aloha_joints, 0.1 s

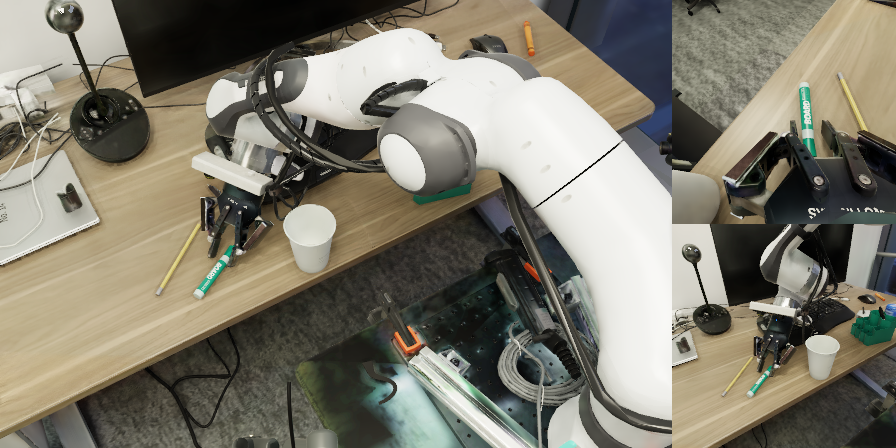R joints 14 68 4 -69 42 112 45, 587 339 25, -41 59 -70, 82 57 0, 39. Camera -121 463 1048, 53 -26 -80, -46 -89 -1
[0.236, 1.195, 0.065, -1.201, 0.733, 1.959, 0.793, 0.44]

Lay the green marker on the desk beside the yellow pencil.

[0.224, 1.090, 0.047, -1.267, 0.732, 1.915, 0.803, 0.66]
